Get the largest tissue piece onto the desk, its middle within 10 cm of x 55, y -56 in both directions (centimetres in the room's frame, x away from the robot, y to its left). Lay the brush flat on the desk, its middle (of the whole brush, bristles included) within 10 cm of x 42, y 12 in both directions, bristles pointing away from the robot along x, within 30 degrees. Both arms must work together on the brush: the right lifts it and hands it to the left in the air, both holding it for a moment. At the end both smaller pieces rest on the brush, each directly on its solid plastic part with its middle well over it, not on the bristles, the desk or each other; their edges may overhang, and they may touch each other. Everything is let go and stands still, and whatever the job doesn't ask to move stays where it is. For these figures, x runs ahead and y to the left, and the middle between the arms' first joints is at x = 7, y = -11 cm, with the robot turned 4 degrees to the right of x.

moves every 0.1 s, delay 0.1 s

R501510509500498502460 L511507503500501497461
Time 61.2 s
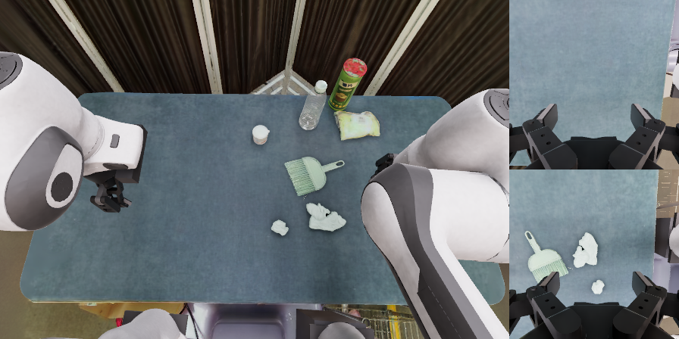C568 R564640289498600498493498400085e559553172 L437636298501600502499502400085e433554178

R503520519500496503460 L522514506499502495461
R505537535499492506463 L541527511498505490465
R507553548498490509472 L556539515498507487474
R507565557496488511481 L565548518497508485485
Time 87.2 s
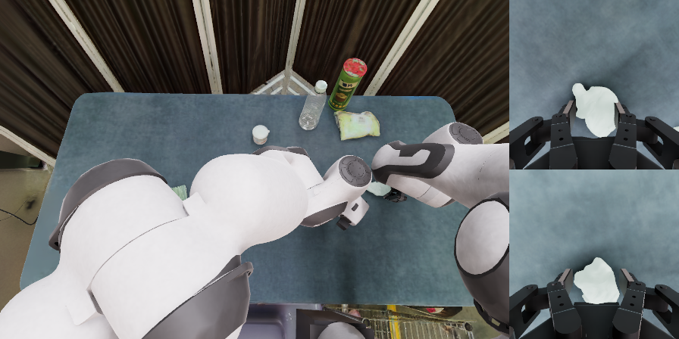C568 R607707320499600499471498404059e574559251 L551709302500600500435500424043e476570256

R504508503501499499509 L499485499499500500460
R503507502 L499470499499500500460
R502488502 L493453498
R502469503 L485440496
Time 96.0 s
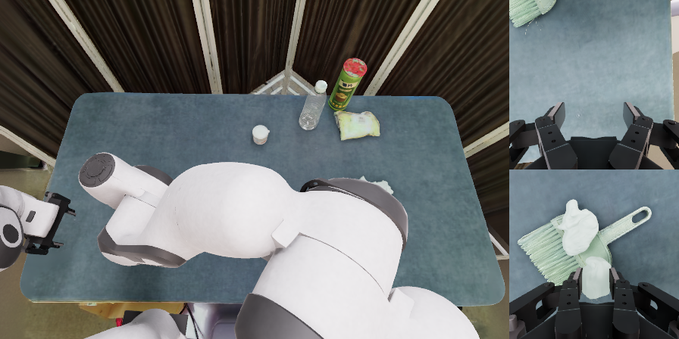C568 R429699295499600499474499403030e519572252 L382678280500600500483500401068e432547199

R504496500 L502501500
R504497500 L502501500
R503498500 L502501500
R502499499
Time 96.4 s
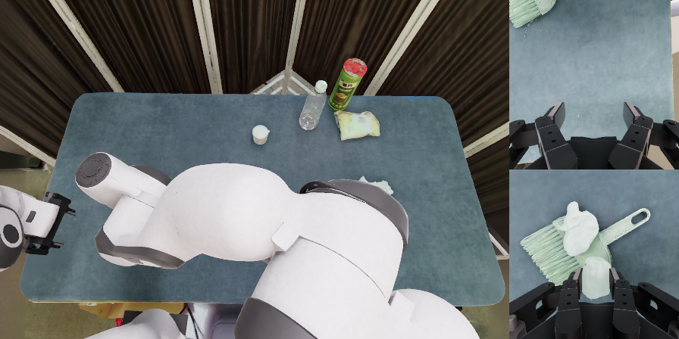C568 R429698296500600500474500403030e519572252 L382678280500600500483500401068e432547199

R502500498
R502501498
R502501498
R502501498
R501501498
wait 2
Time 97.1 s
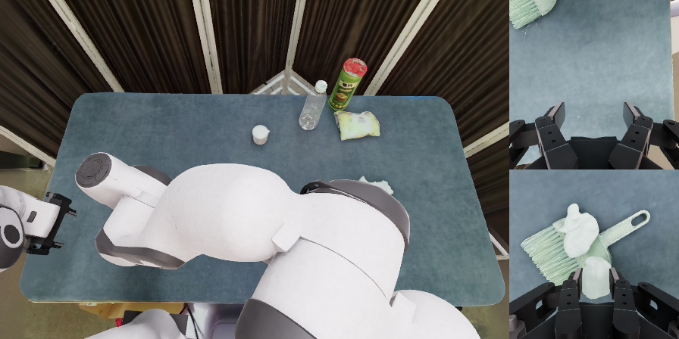C568 R430698295501600500474500403030e519572252 L382678280500600500483500401068e432547199

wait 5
R497509500
R494517501
R493521501
R492524502
R492524503
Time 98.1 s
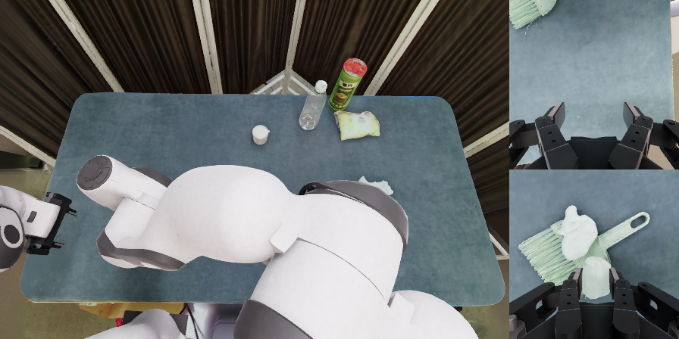C568 R430700295501600500474500403030e519572252 L382678280500600500483500401068e432547199

R492523504
R492517505
R491513505
R491509505
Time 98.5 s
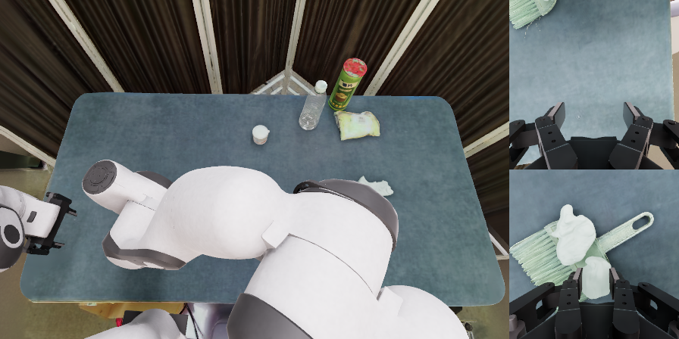C568 R430704294501600500474500403030e517574253 L382678280500600500483500401068e432547199

R491508506
R491507506
R491507506
R492507505500501501524
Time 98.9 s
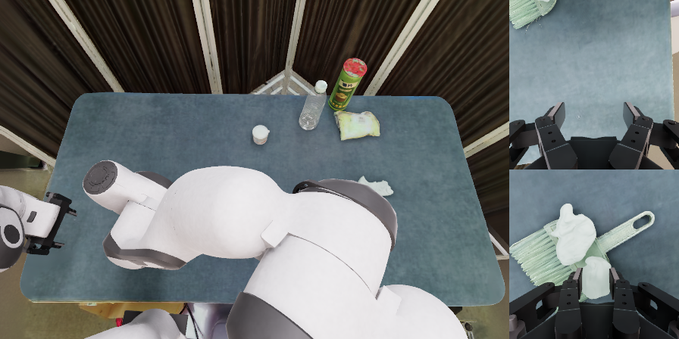C568 R430704294501600500474500403030e517574253 L382678280500600500483500401068e432547199

R493506504500501501524
R495504503500501500524
R497502501500500500516
R499499500500500500508
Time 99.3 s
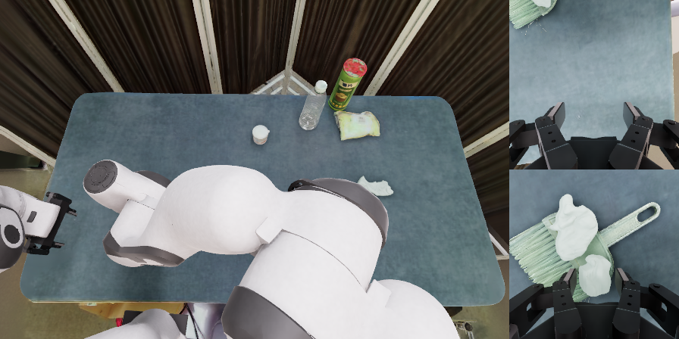C568 R428706295500600500473500404050e516576254 L382678280500600500483500401068e432547199

R501498500
R502488500
R502478499
R503464499
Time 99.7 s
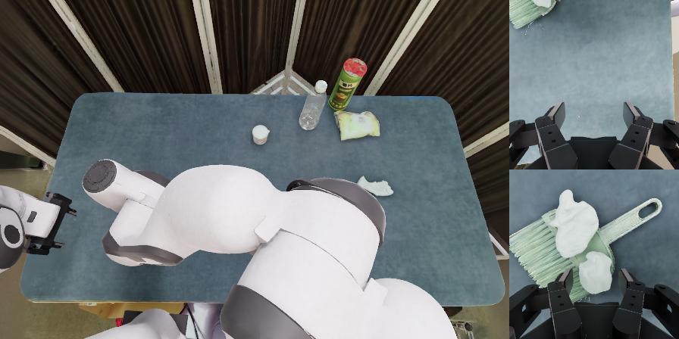C568 R427706296500600500473500404054e516576254 L382678280500600500483500401068e432547199

R505451497
R507447494
R509449492
R510464491497499498500
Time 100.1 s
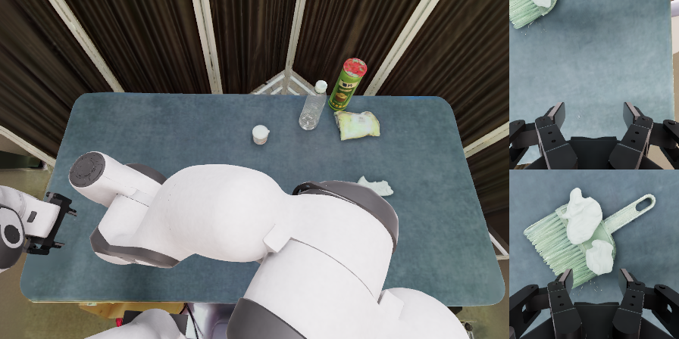C568 R425696298499600503473502404054e517573251 L382678280500600500483500401068e432547199

R512478490496499498500
R512490490496498498500
R512496490496498499500
R511497490496498499500
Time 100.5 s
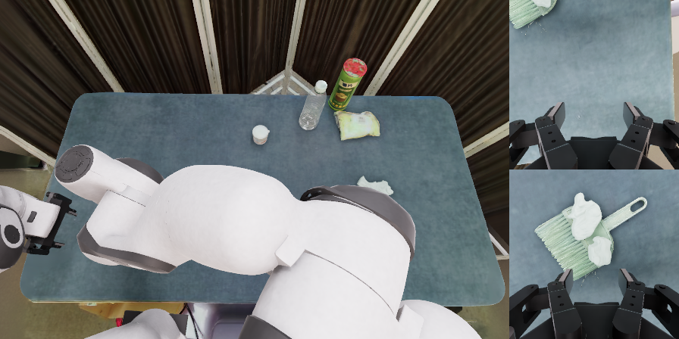C568 R425689298499600504472503404054e519570249 L382678280500600500483500401068e432547199

R511497490496498499500
R510496492497499499500
R508495494
R506495496
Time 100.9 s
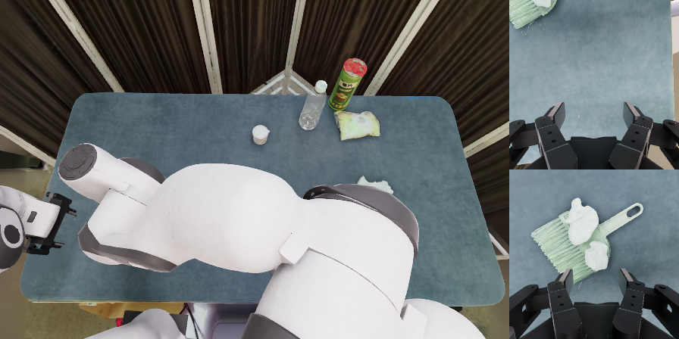C568 R427690296500600500473500404054e520569249 L382678280500600500483500401068e432547199

R503496497
R501498499
hold
hold
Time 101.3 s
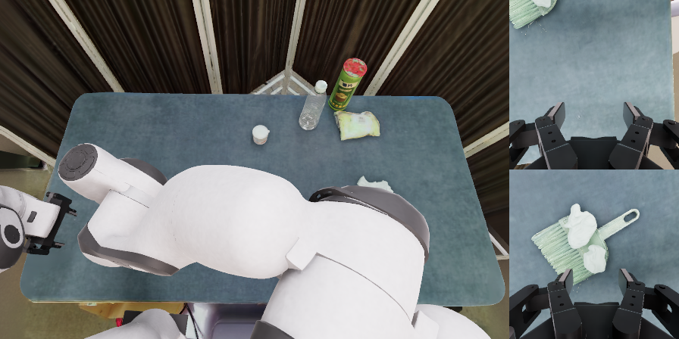C568 R428688295500600500473500404054e521568248 L382678280500600500483500401068e432547199

R499502501
R499502501
R499502501
R499501501
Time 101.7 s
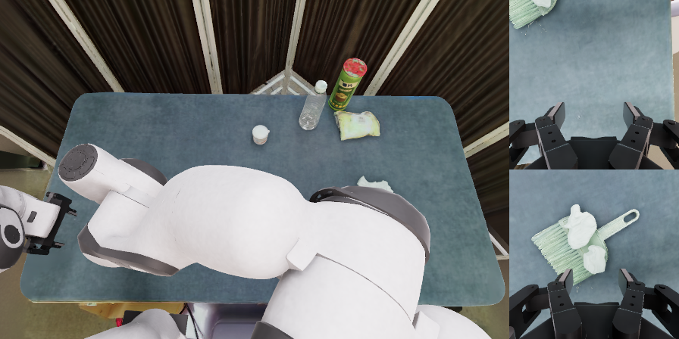C568 R428688295500600500473500404054e521568248 L382678280500600500483500401068e432547199

R499501501
R499501501
R499501501
R499501501
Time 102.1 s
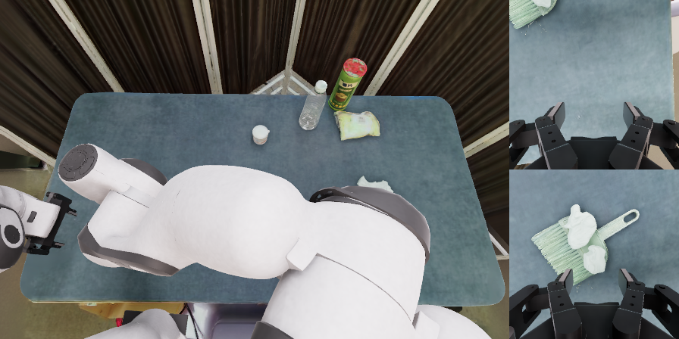C568 R428688295500600500473500404054e521568248 L382678280500600500483500401068e432547199

R499501501
R499501501
R499501501
R499501501
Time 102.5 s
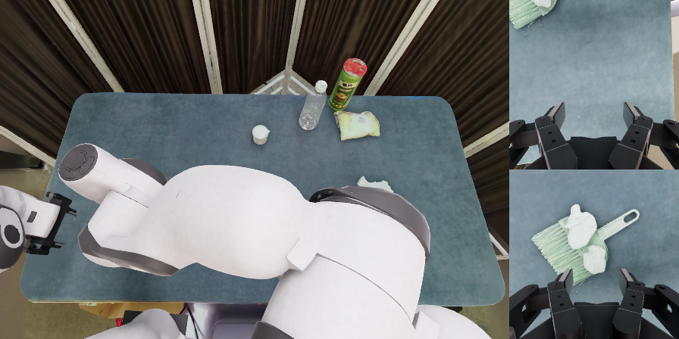C568 R428688295500600500473500404054e521568248 L382678280500600500483500401068e432547199

R499501501
R498501501
R498501501
R498501501
R498501501
done
